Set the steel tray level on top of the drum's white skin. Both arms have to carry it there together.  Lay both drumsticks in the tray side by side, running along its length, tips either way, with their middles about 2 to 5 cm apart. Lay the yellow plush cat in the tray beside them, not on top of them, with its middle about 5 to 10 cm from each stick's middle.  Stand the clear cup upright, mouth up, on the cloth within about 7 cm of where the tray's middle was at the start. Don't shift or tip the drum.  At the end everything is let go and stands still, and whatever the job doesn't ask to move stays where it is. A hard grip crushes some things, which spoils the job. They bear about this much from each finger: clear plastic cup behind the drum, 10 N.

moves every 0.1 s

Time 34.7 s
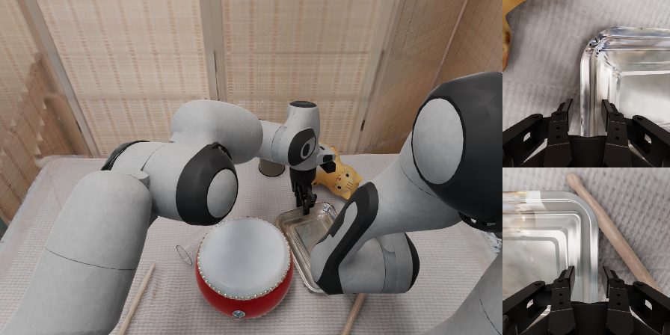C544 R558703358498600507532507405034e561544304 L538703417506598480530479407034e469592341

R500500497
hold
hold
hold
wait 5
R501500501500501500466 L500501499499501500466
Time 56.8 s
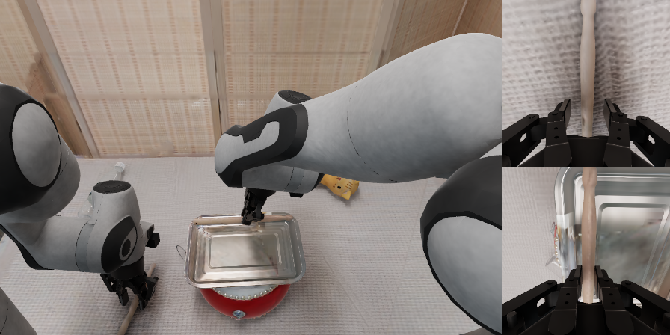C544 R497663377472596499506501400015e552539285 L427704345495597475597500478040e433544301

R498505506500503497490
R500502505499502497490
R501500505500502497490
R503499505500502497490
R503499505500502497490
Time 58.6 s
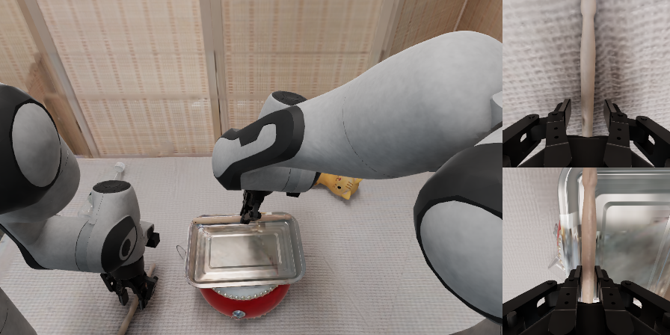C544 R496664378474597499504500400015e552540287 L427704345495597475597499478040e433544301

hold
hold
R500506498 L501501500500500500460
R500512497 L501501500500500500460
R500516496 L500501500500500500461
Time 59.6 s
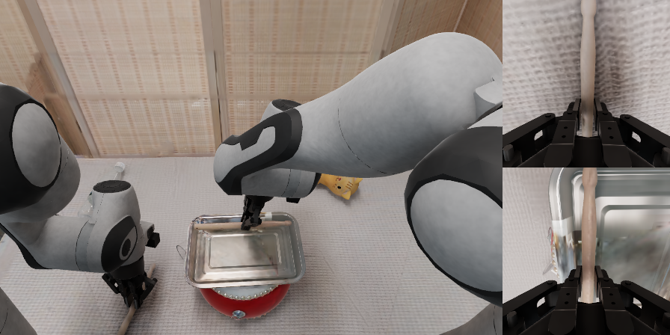C544 R496669377474596497504498400015e552541291 L427704345495596474597499477015e433543299

R499506498503498500490 L500464500500504500490
R499505497503498500490 L500450500501508500490
R498504497503498500490 L500440500502511500490
R498504497503498500514 L501435499503513500490
R498504497502499500507 L502435497503514500490
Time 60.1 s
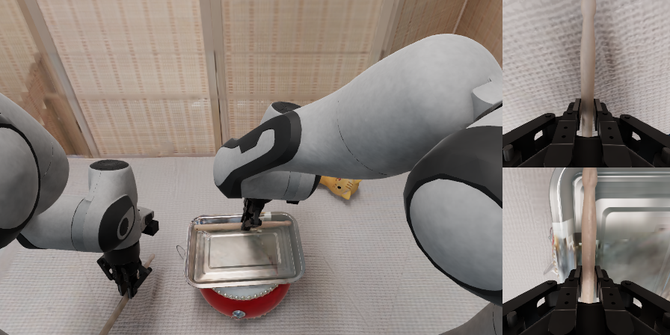C544 R496670377474597499505500400019e551541292 L426690346492596473594498466015e436540286

R499503497501500500507 L503438495503514500490
R499501498 L505441494503514500490
L507443494503515500490
R499498500 L508444494503515499490
R499488500 L511448496503516499490
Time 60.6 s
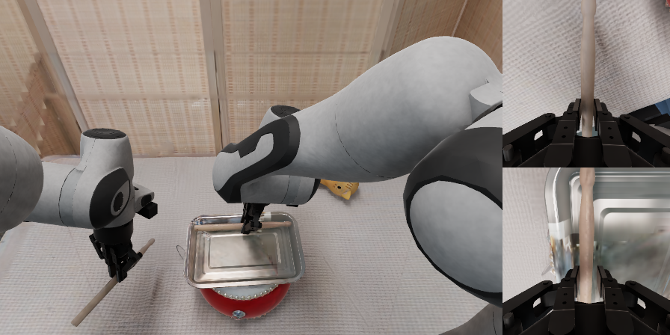C544 R496670377475597499505500400022e551540291 L426670346486596475586499448015e439538266

R499479500 L514451498503516499490
R499466500 L519456499503516499490
R500455499 L522460500502516499490
R511457508498504501523 L528467502502517499490
R521464517496508502523 L532472504502517499490
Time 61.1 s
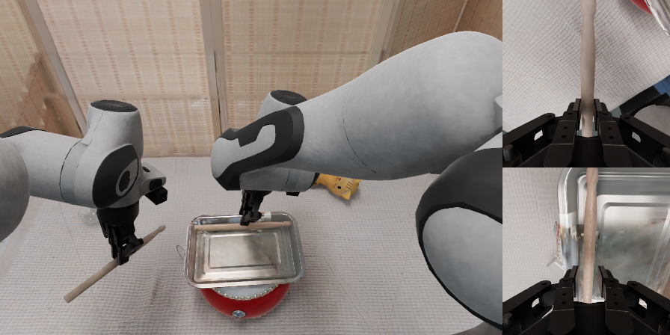C544 R496662378474597500506501400030e552540287 L432656348481596480573500431015e439540254

R531478525494512503520 L533480504501515498490
R536490531493514504509 L532486503501513498490
R538499534492515504500 L530490503501511499490
R525502526492512504500 L521493501500508499490
R522505528492512504500 L522495502500507499490
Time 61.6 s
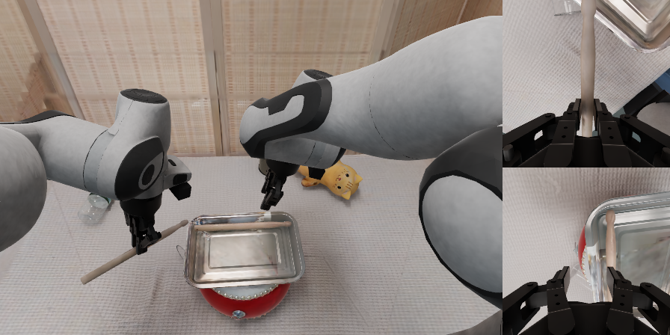C544 R509658388471596499492497400045e554540289 L442652351478596484561501421015e439540253

R522505530491512504500 L525497503500508498490
R527504534491513504500 L530499505500509498490
R522502528492511503500 L525500505499507499490
R525503530492511503500 L527503507499507499490
R527503532492512503500 L529505509499507499490
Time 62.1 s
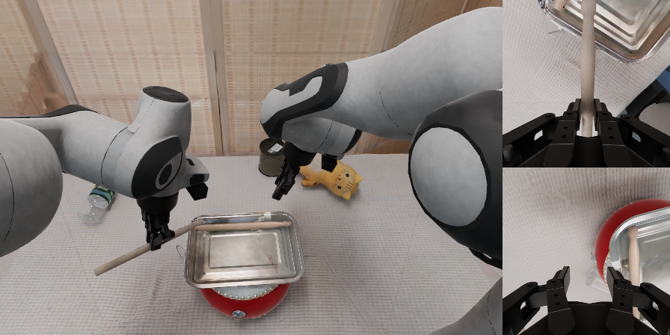C544 R518660398467594497480490403045e557542298 L449651353476596487552501415015e439540254

R531503535492513503500 L532507510499508498490
R526502529493510502500 L527507509499506498490
R528503530492510502500 L528507509499507498490
R529503531492511502500 L529506510500507498490
R533503535491512503500 L532506511500509498490
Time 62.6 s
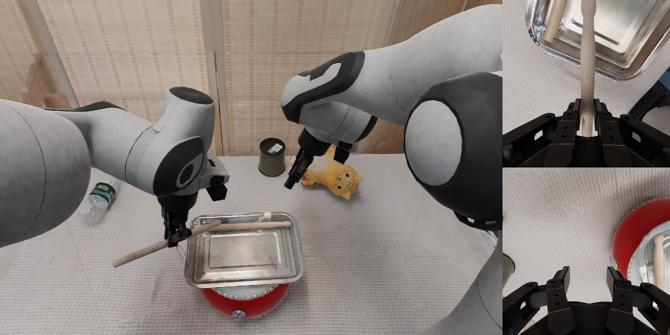C544 R527662408463593496468483407045e561545307 L458653356475596488544500410015e440539260

R528502529493509502500 L527505509500507498490
R530503531493510502500 L528505509500507499490
R531503532492511502500 L529506510500507499490
R534503535491512502500 L532506512500508499490
R528502529492509501500 L526505510500507499490
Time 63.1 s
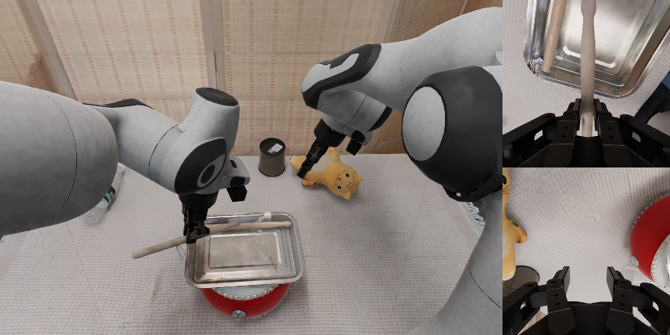C544 R537664418459591495457476413045e565550316 L467654359475596490535500406015e441539266

R530503530492510501500 L526505510500507499490
R532503532492511502500 L527506511500508499490
R536503535492512502500 L529506513501509500490
R530501528493509501500 L524505511501507500490
R531501530493509502500 L525505511501508500490
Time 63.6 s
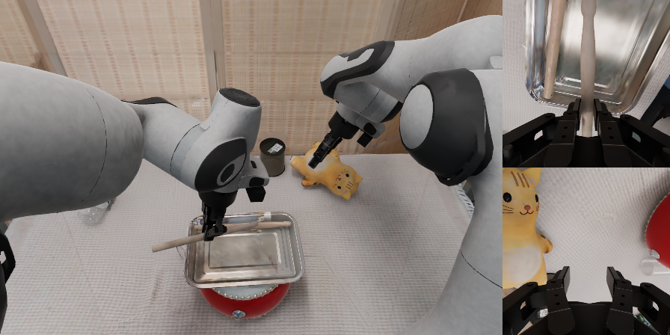C544 R547666429456590495448470420045e569556325 L476656361476597492526498404015e443538272

R532502531492510502500 L525505513501508501490
R535501535492512502500 L527505514502510501490
R530501529493510502500 L522504512502508501490
R531501531493510502500 L523505512502508501490
R533501532492511502500 L524505513502508501490
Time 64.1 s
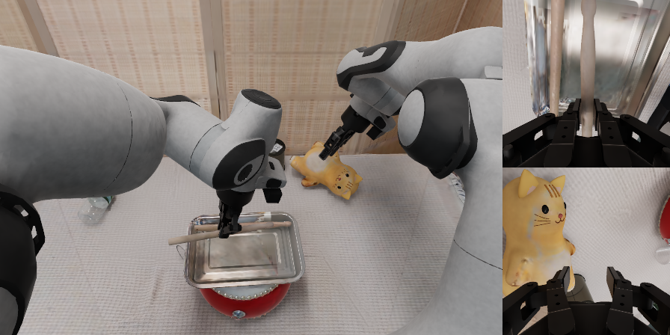C544 R556668438453588495439464429045e573564333 L485657364475597494517498402015e445539277

R535501536492512503500 L526505514502509501490
R530499530493509502500 L521504512501507501490
R529500528494509502500 L518506511501506501490
R526500526494508502500 L514506510502505501490
R524498524494508502500 L512506509502505501490
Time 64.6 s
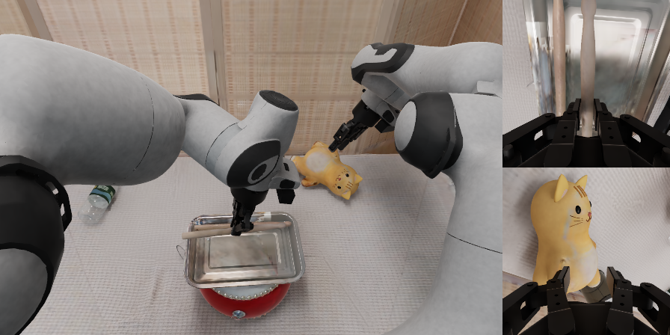C544 R565670448451587495433459438045e577573340 L491659367475597495511498401015e447540283

R522497522494507502500 L511505508502504501490
R520496519495507502500 L510503507502504501490
R516496516496506501500 L508502507502503501490
R514495513496505501500 L507503507503503501490
R512494511496504501500 L507504507503503501490
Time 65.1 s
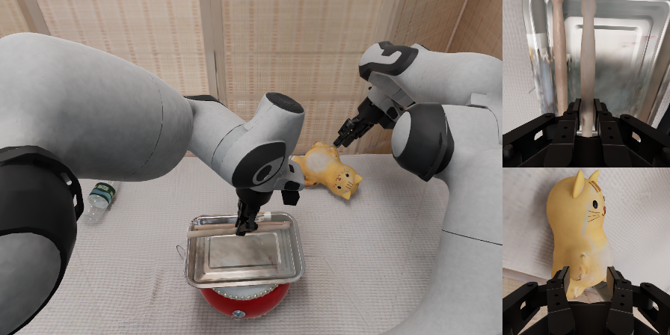C544 R570671453449586496430456444045e579580344 L493661368475597496508498400015e448540286

R512493510496504501500 L507505506503503501490
R513493510497504501500 L507506506502503501490
R514494510497504501500 L507506506502503501490
R512494508497504501500 L506505506502502501490
R510494506497503501500 L505503506503502501490
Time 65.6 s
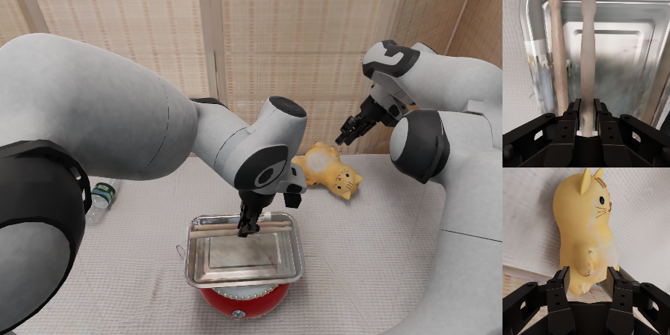C544 R572672456448586496429455447045e581584346 L495663368474597496506497400015e448541287

R508493504497502501500 L504501505503502501490
R506493502498502500500 L504500505503501500490
R506492502 L504499504503501500490
R506492501 L503499504
R505493501 L502499503
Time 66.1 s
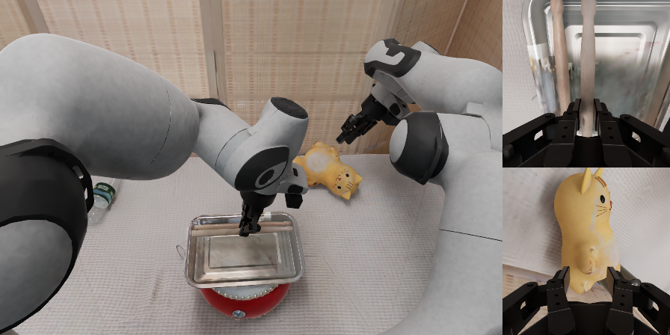C544 R573670457448585496428454448045e581586346 L495663369475597497504498400015e449541288

R505496501 L501500502
R503499500
R501502500
R500503500
hold
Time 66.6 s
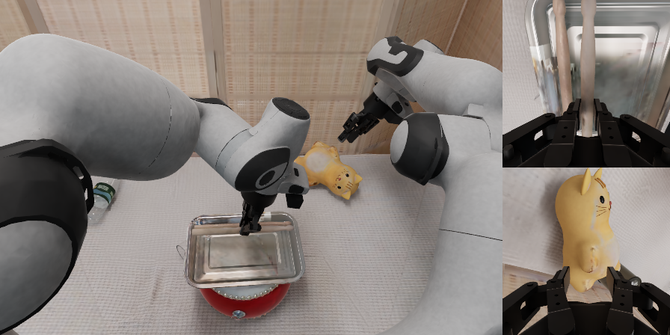C544 R574670457448585496428453449045e581586347 L496663369474597499504500400015e449541288

hold
hold
R499498500
R498498500
R498499499
R498499499
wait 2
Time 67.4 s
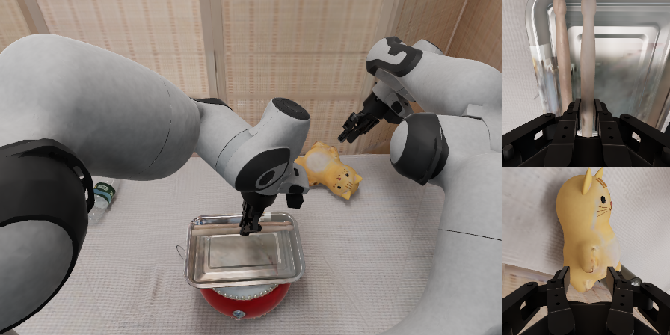C544 R574670457448585495428454449045e581587347 L496663369474597499505500400015e449541288

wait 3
L500505500
L499511500
L499516499
L499518499
L498516498
L498513498
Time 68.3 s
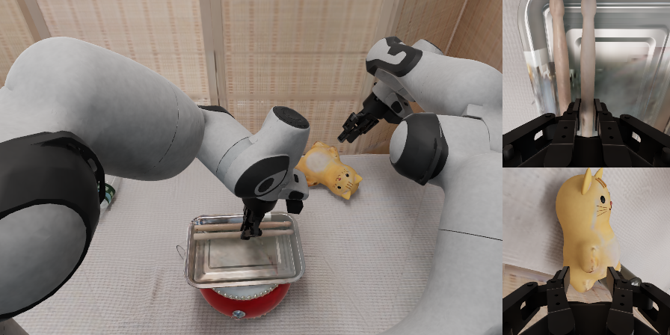C544 R573670457448586495428454449045e581587347 L496668370474597499504500400015e450542291

L498508499
L498503499
L498501499
L498501499
L498501499500499500514
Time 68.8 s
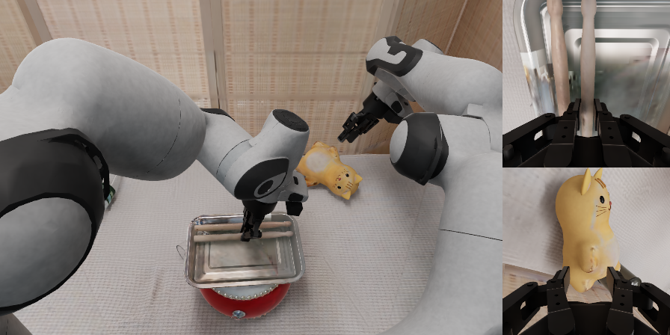C544 R573670457448586495428454449045e581586347 L496669370474597498504499400015e450542292

L498501499500499500507
L498500499500500500507
L498500499
L498500499
hold
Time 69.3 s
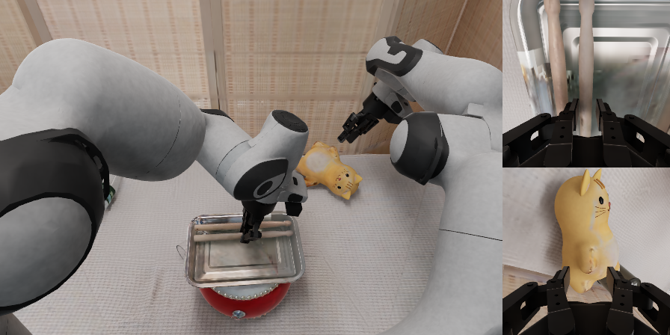C544 R573670457448585495428453449045e581586346 L495669369474597498505499400022e450542292

L499489499
L499478500
L499466500
L498454499
L491454498500498496500
L484459496501496491500
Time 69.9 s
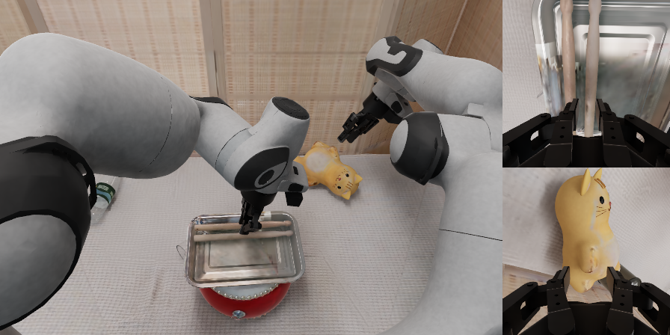C544 R573670457448586495428454449045e581586346 L495662371475597500507502400022e448541287

L471472495502493485500
L459484494503491480500
L451493493504490477500
L447497492505490476500
L449497491506490476500
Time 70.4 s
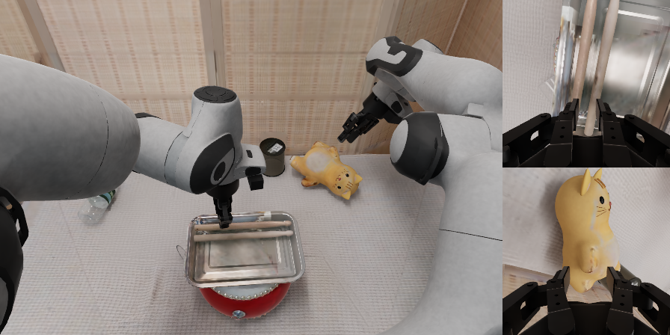C544 R573670457448586495428454449045e581586346 L481659372499600502522503402022e442539275

L452495491506489476500
L455494492507489476500
L457493493507489476500
L460494494508490475500
L463496494508490475500
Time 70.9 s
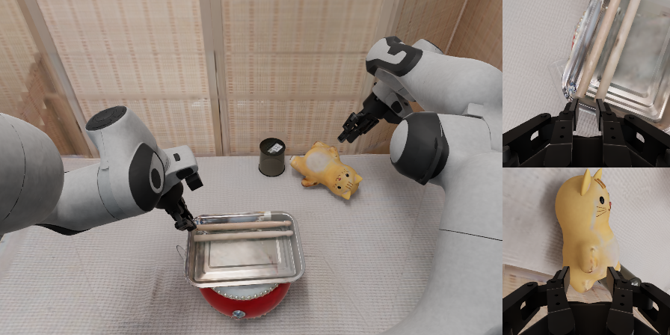C544 R573670457448586495428454449045e581586346 L462660372527595513539501408022e434538266

L469499494508490475500
L473501495508490475500
L478504496508490475500
L481506498508490475500
L483514499509490480510
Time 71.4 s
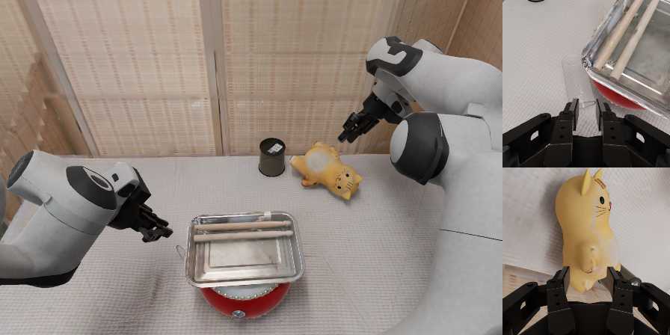C544 R573670457449586495428454449045e581586346 L448664370550582527554495416022e425539265

L485523501508491486510
L487528502507492492510
L491538504505493496500
L494545506505494499500
L496550508504494501500
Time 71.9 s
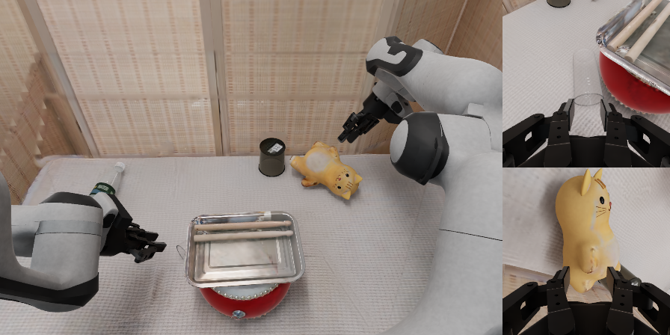C544 R573670457449586495428454449045e581586346 L443675368554573541565495424032e424539274

L498540510503497501500
L500537514503497501500
L501532517504497500500
L502529517505497500500
L502527515505498500500
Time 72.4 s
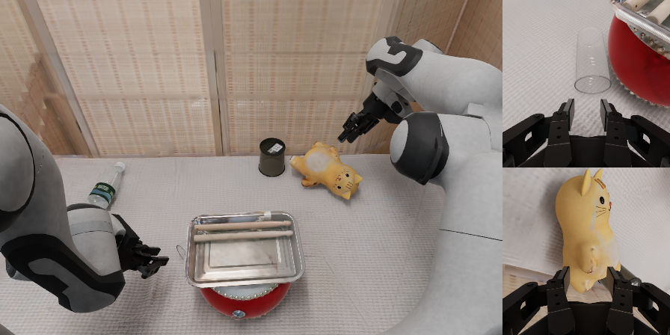C544 R573670457449586495428454449045e581586346 L442688367551574545569496428032e433541292

L502523515505498500500
L503517515505499500500
L504513515505499500500
L505510515506499500500
L506509515506499500500
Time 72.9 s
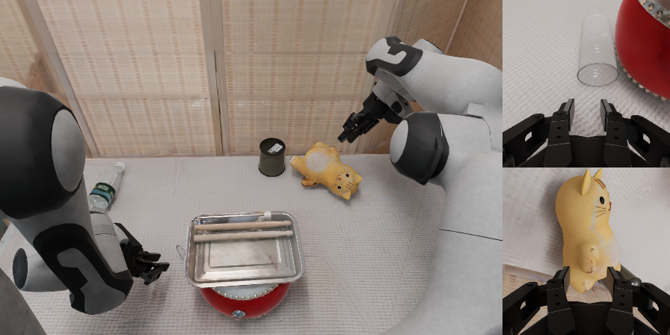C544 R573670457449586495428454449045e581586346 L441695367549573547572497430032e439544300

L506510514506500499500
L506510514505500499500
L505509515505500500500
L504507515505500500500
L505504515505500500500
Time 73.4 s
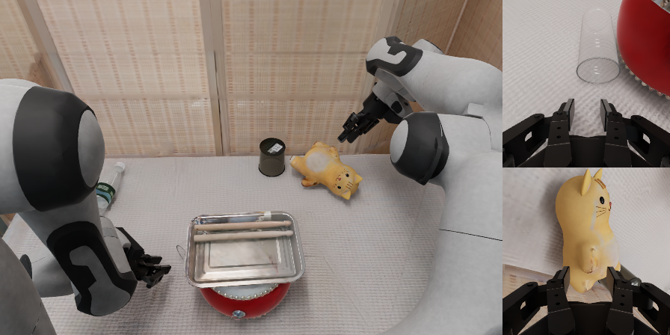C544 R573670457449586495428454449045e581586346 L442698367549573548572497431032e441545304

L505502515505500500500
L505500515505501500500
L505499515506501500500
L505499515506501500500
L504501512504501500500
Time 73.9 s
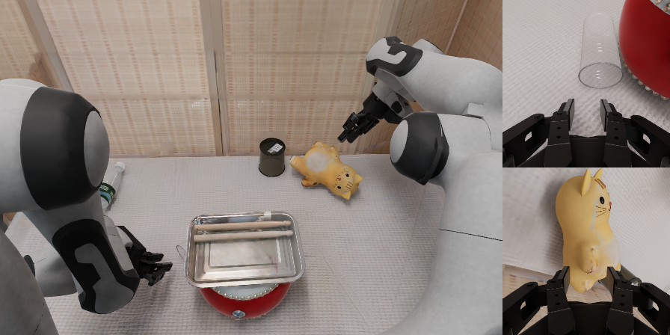C544 R573670457449586495428454449045e581586346 L443697370549572550572499431032e442546305

L502502507
L500502504
L498501501
hold
L499498500
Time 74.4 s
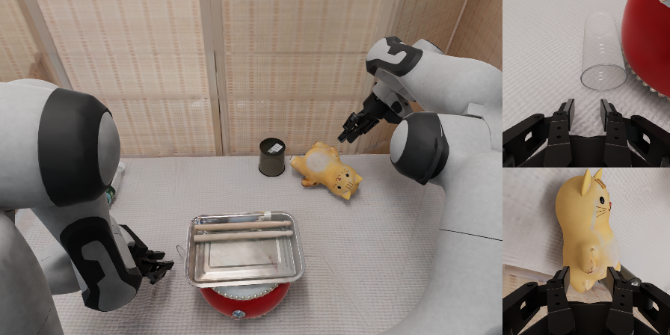C544 R573670457449586495428454449045e581586346 L443699371549572550571500430032e443547307

L500497500
L501497500
L501497500
L501497500
L505500504
L509502508
L512504512
L513507513
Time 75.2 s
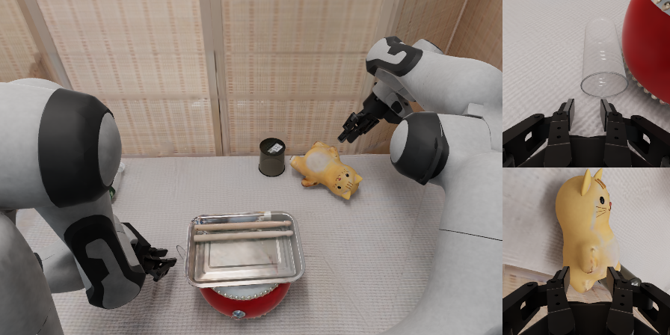C544 R574670457449586495428454449045e581586346 L445698374549570551572501430032e443547308

L511508512
L510509511
L510509511
L511508511
L509507512
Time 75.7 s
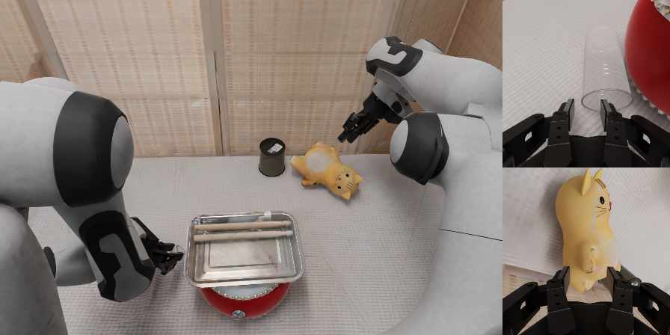C544 R574670457449586495428454449045e581586346 L449698378550570552571502430032e445548310

L507507514
L500507515497499500500
L494507516497498500500
L489507517496498500500
L486507517496498500500
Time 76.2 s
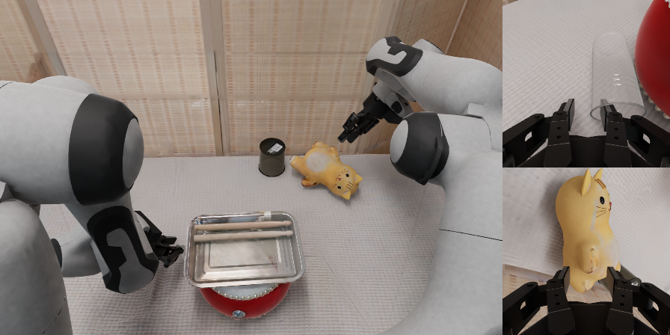C544 R574670457449586495428454449045e581586346 L448698384549569553572503430032e447550312

L483506517496499500500
L482506516496500500500
L482505516496500500500
L483505516496500499500
L484505516496500499500
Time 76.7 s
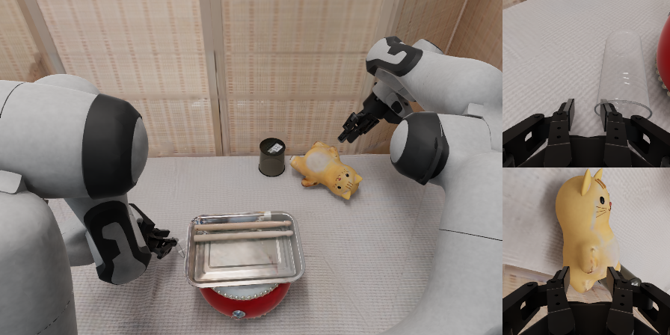C544 R574670457449586495428454449045e581586346 L443699390548570553572503431032e447552315

L484505516496500499500
L488505511496500500500
L489505510496501500500
L490505508496501499500
L491504508496501499500
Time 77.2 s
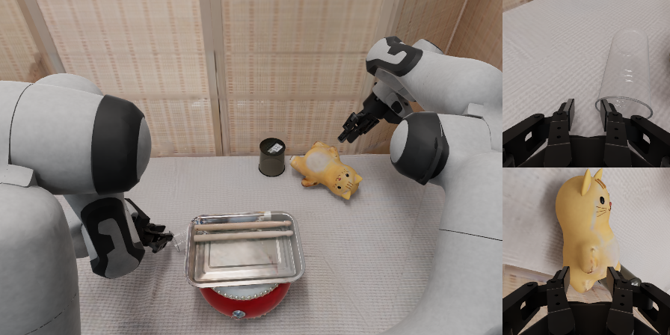C544 R574670457449586495428454449045e581586346 L439699394548570553572503431032e446554318

L490504508496500499500
L490503507496500499500
L492503506496500499500
L492503505496500500500
L492503505496500500500
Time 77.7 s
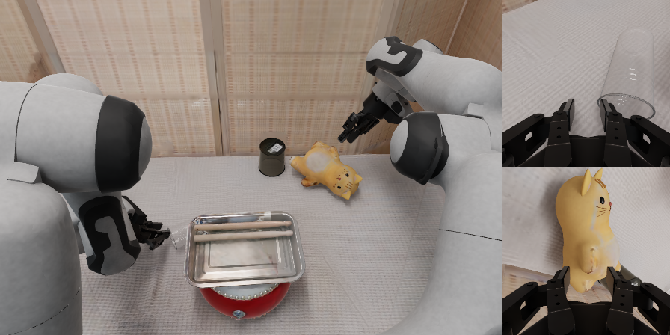C544 R574670457449586495428454449045e581586346 L436699396548570553572503431032e446555320

L493503504496500500500
L495503502496500499500
L496503501496501499500
L496503500496501499500
L496503500497501499500
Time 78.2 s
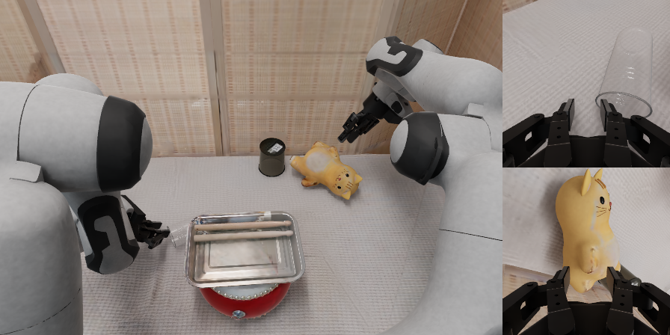C544 R574670457449586495428454449045e581586346 L436699396549570553572502431032e446555320

L496502501497500500500
L497502501
L499502501
hold
hold
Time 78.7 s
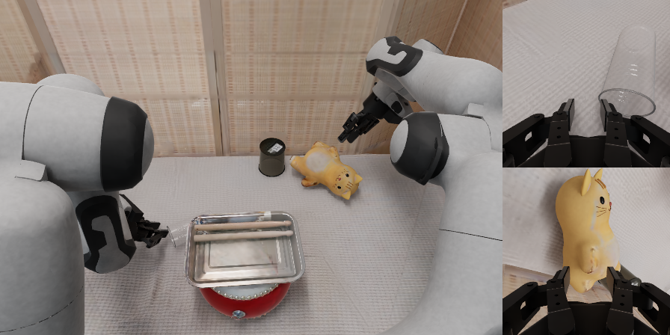C544 R574670457449586495428454449045e581586346 L435700397549571551572500431032e446556321

hold
hold
hold
hold
hold
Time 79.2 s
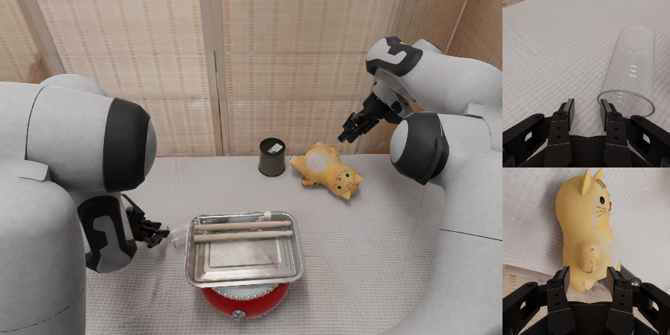C544 R574670457449586495428454449045e581586346 L435700397549571551572500430032e447556321

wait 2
L504500498500502500500
L508500497500505500500
L513500497500508500500
L516500497500510499500
L513500503500510499500
L510500508500510499500
